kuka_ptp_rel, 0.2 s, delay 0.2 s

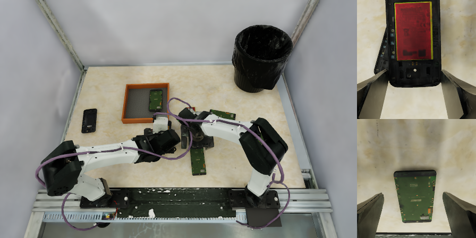R joints 46 100 63 -43 10 43, 221 -81 41, 21 1 -98, 4 -100 0, 82. L joints -61 85 48 -25 -37 -47, 225 72 85, 71 -4 -71, -7 -100 -1, 70. Camera -154 -39 966, 49 4 -87, 1 -100 -4

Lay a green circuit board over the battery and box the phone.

R: PTP_REL {A1 0.26, A2 0.31, A3 -0.70, A4 1.12, A5 0.29, A6 0.21}
R: GRIP(81.5)
L: GRIP(58.1)
